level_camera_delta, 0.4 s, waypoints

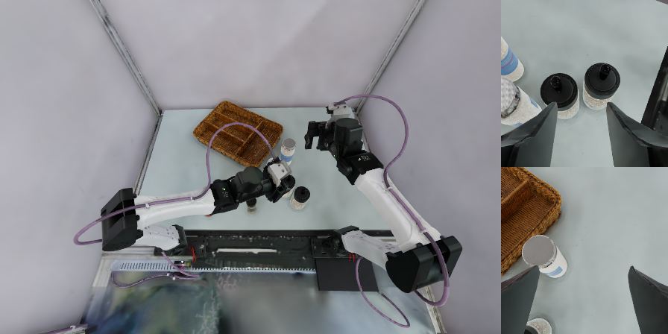R 240 587 472, -10 40 91, 99 3 10, 85. L 104 639 302, 85 32 43, 46 -1 -89, 47. Camera 848, -2 87 50, 100 2 0

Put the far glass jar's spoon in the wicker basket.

R500491502507489498500 L566530500506516489499
